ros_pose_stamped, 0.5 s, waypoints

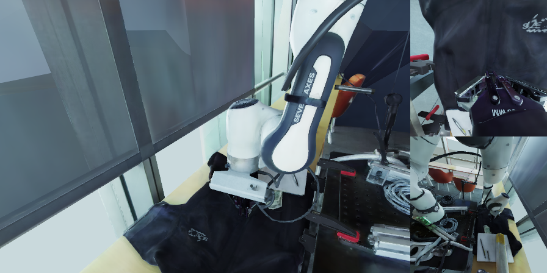R 523 147 45, 1 0 -100, 99 16 1, 14. Camera 318 568 515, 56 -72 -41, -81 -58 -9
pose: {position: {x: 0.5230, y: 0.1474, z: 0.0446}, orientation: {x: 0.647, y: 0.762, z: 0.003, w: 0.006}}
gripper: {position: 0.0142}

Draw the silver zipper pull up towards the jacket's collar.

pose: {position: {x: 0.5108, y: 0.2335, z: 0.0451}, orientation: {x: 0.657, y: 0.754, z: 0.003, w: -0.001}}
gripper: {position: 0.0004}
